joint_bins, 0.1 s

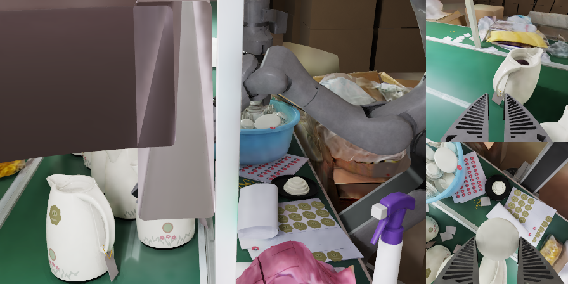R joints 74 -1 -146 -94 -12 58 10, 411 -43 319, -1 0 -100, -58 82 0, 84. L joints 52 -7 0 -108 -35 73 55, 675 239 195, 69 25 -68, 33 -94 -1, 31. Camera 577 1222 714, -5 -92 -38, -100 5 0

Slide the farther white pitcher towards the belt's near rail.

128 128 128 128 128 128 128 129 126 128 128 131 128 127 128 68
